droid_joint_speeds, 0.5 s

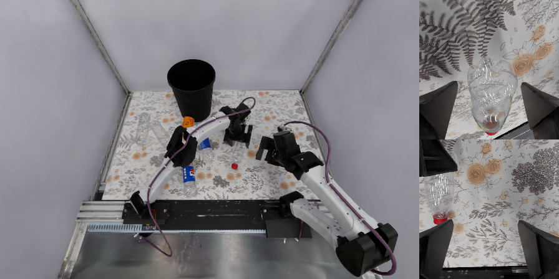R joints 20 49 37 -41 9 33, 214 -234 130, 62 5 -78, -20 -96 -22, 88. L joints -48 148 134 -58 11 -33, 327 -132 41, 7 -36 -93, -31 -89 33, 84. Camera -123 11 855, 51 1 -86, 0 -100 -1

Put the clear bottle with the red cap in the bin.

[0.00, 0.00, 0.00, 0.00, 0.00, 0.00, 0.00, 0.00, 0.00, -0.03, 0.03, 0.00, 0.00, 0.05]
